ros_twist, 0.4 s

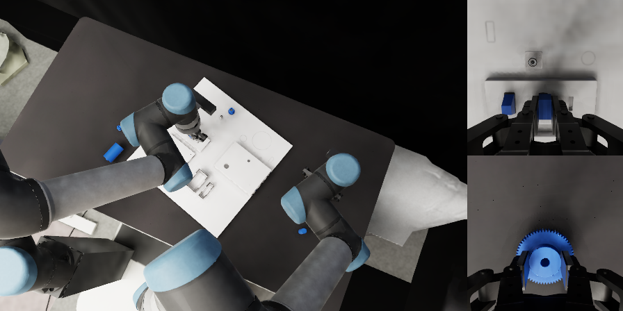R 521 -400 49, 0 0 -100, -30 -95 0, 30. L 537 23 37, 0 -1 -100, -29 -96 1, 12. Camera 269 -231 1130, 22 9 -97, 39 -92 0

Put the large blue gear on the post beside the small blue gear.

right_twist: {linear: {x: 0.000, y: 0.001, z: -0.001}, angular: {x: 0.00, y: 0.00, z: 0.00}}
right_gripper: {position: 0.000}
left_twist: {linear: {x: 0.000, y: 0.000, z: 0.002}, angular: {x: -0.01, y: 0.00, z: 0.00}}
left_gripper: {position: 0.027}
